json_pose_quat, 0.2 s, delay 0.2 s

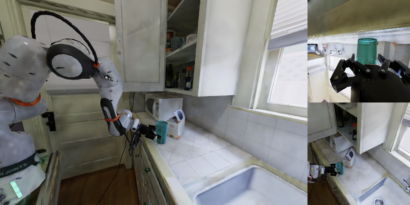R 656 -165 67, 70 -68 -23, 70 72 0, 88. Camera 216 -617 415, 62 76 -19, 78 -63 1
{"arm": {"position": [0.656, -0.165, 0.067], "rotation": [0.577, 0.295, 0.725, -0.234], "gripper": 0.088}}

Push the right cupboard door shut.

{"arm": {"position": [0.614, -0.127, 0.079], "rotation": [0.578, 0.294, 0.725, -0.234]}}
